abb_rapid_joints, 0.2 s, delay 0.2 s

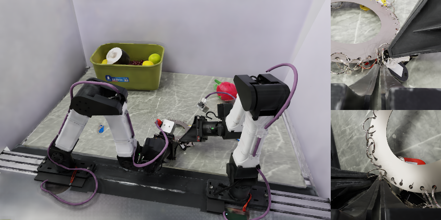R joints 13 91 15 37 -60 10, 197 -102 45, 17 93 -32, 67 -34 -66, 1. L joints -87 122 39 66 -65 -23, 170 -74 37, 93 -35 -12, -33 -93 12, 3. Camera -452 -143 705, 77 14 -62, 17 -98 0
T_ROB_R: MoveAbsJ [13.5,90.9,15.0,37.5,-60.1,10.1], vmax, fine, tool0;
T_ROB_R: g_MoveTo 1.2;
T_ROB_L: MoveAbsJ [-86.6,122.3,38.9,66.1,-65.2,-22.5], vmax, fine, tool0;
T_ROB_L: g_MoveTo 2.6;

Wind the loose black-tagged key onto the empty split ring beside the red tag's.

T_ROB_R: MoveAbsJ [12.9,92.0,20.0,27.5,-63.7,3.3], vmax, fine, tool0;
T_ROB_R: g_MoveTo 0.0;
T_ROB_L: MoveAbsJ [-86.1,118.5,43.2,45.9,-66.3,-33.9], vmax, fine, tool0;
T_ROB_L: g_MoveTo 15.2;
